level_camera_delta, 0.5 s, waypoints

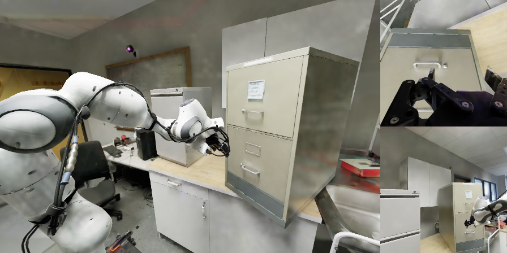R 149 318 668, 48 82 31, -54 -1 84, 88. Camera 638, -1 24 97, 100 5 0

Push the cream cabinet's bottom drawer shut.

done
